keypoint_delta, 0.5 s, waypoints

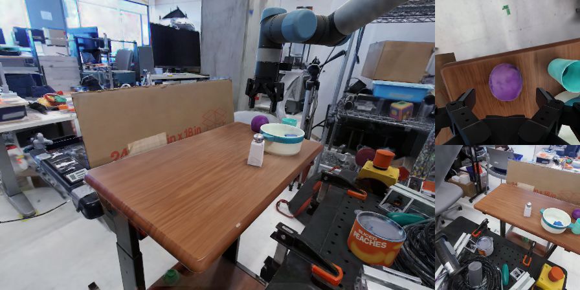R 165 168 763, 0 100 -1, 66 -1 -75, 82. Camera 251, 2 38 92, 100 -6 0

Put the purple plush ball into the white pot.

R501545500503500498497501505
